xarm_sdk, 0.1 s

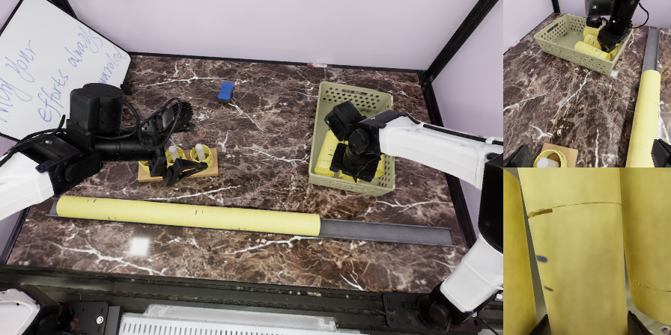R 341 -279 37, 18 -21 -96, -41 -91 12, 55. L 308 102 220, 26 -84 -47, -95 -30 1, 92. Camera 0 5 724, 45 -3 -89, -2 -100 2
right.set_servo_cartesian([341.2, -278.9, 37.0, 172.9, -14.4, -22.5])
right.set_gripper_position(508)
left.set_servo_cartesian([307.8, 102.1, 220.1, 178.8, -61.8, -71.3])
left.set_gripper_position(842)

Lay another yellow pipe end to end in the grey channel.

right.set_servo_cartesian([343.5, -282.1, 35.1, 174.0, -11.2, -18.0])
right.set_gripper_position(507)
left.set_servo_cartesian([307.5, 102.0, 220.1, 178.8, -61.8, -71.3])
left.set_gripper_position(850)
